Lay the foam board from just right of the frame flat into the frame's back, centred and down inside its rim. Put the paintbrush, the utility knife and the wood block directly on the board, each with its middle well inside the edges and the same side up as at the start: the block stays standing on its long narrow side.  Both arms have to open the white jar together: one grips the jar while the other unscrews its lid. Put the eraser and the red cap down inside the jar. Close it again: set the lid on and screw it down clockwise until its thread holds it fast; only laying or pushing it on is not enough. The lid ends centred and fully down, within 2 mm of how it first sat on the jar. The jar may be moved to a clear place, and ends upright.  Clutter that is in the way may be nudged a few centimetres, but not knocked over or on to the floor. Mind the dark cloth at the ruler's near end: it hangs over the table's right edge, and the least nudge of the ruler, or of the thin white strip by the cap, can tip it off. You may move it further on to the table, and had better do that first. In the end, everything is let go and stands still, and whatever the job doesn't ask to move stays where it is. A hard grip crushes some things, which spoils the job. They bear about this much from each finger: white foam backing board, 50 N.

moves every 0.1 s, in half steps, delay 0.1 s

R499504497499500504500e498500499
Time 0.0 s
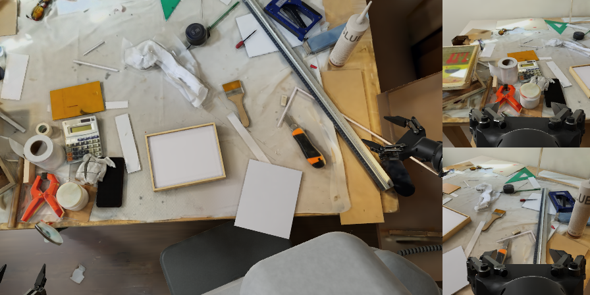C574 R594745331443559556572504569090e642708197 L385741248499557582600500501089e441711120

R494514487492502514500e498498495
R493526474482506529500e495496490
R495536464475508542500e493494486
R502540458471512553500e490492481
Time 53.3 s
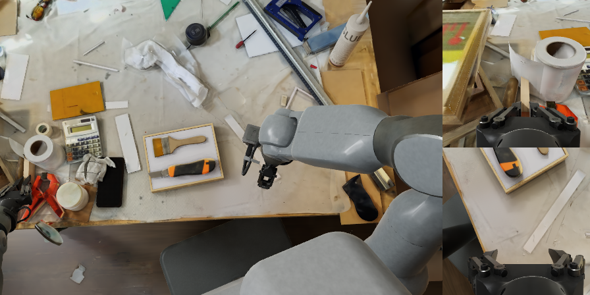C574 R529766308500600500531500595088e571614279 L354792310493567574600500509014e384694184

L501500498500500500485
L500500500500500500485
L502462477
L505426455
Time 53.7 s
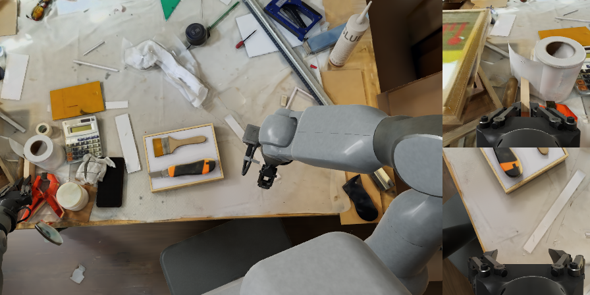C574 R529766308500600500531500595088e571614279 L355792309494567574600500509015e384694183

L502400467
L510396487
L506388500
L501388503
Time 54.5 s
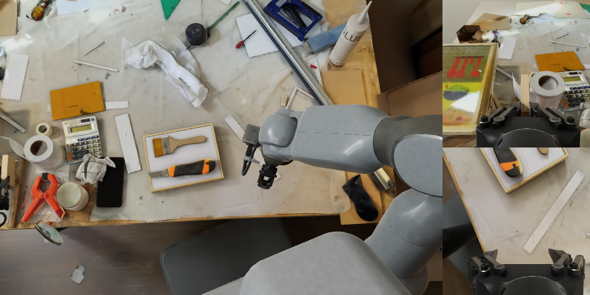C574 R529766308500600500531500595088e571614279 L355762303494567574600500509015e389694167

hold
L515502512499506502490e496498509
L554500549501522503490e485492537
L613500594503546503490e473488575
L668508618502564505490e467486610
L717522616502578505490e471490635
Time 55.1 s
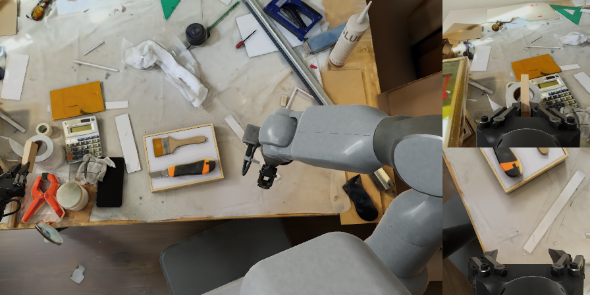C574 R529766308500600500531500595088e571614279 L372762316510566575599502485015e386692178

L759534596501590503490e480496653
L776548557497596501490e494506661
L771552516496596499490e510516659
L746552481494590498490e523522644
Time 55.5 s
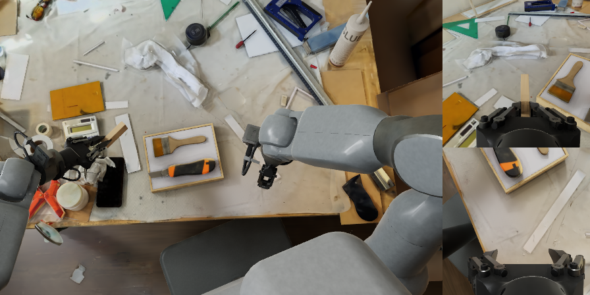C574 R529766308500600500531500595088e571614279 L427770331554566552567504426015e383692208

L700546461494576500490e530524621
L647534459496558499490e529520591
L584520473498534499490e520514553
L528510489498512499490e509506521
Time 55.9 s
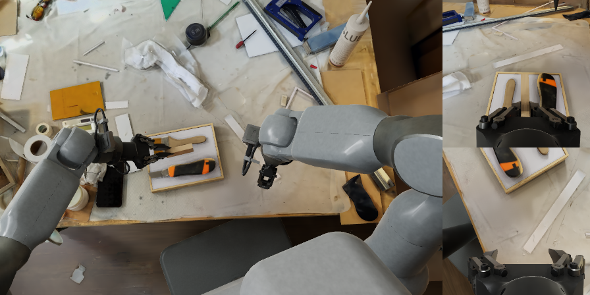C574 R529766308500600500531500595088e571614279 L465778324572567517523500403015e388696231

hold
hold
hold
hold
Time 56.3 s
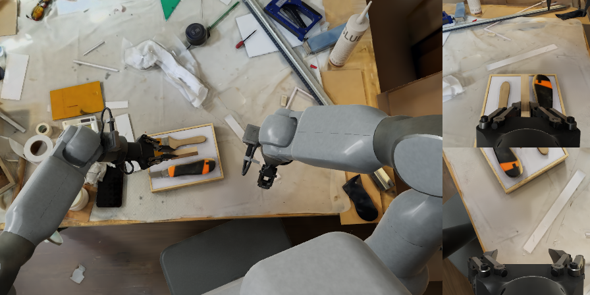C574 R529766308500600500531500595088e571614279 L466779323573567515520500402015e388697233

L502512501
L502524501
L500532500
L498530499
L498522499e504490512
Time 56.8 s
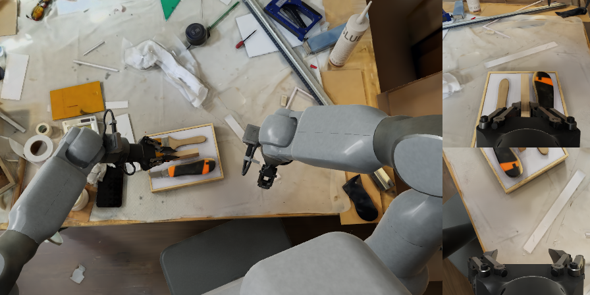C574 R529766308500600500531500595088e571614279 L467783323573566514520500402015e389698234

L500514500e504484512
L497506503501500503514
L497502503502500501514
L499500502500500500512
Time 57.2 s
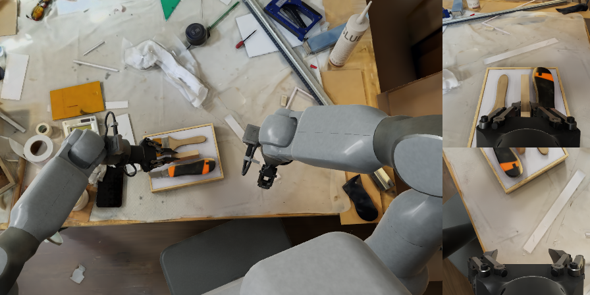C574 R529766308500600500531500595088e571614279 L467785323573567514520500402020e390697236

hold
hold
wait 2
L500474500
L500450500
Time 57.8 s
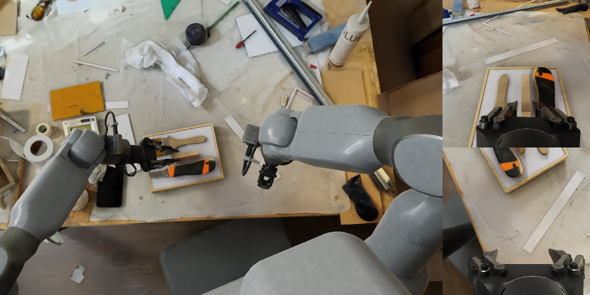C574 R529766308500600500531500595088e571614279 L467785323573567514520499402027e389696235

L484438496503500499540
L471444491503500499540
L479470494502500501540
L496488500500500500530
